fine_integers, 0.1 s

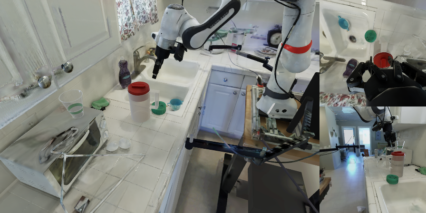R 639 204 290, 28 0 -96, -12 99 -4, 62. Camera 321 1041 780, 26 -74 -62, -94 -33 0
63924,20384,29046,-1830,28512,-300,6177

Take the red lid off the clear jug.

67639,22904,27775,-3524,29148,260,6177
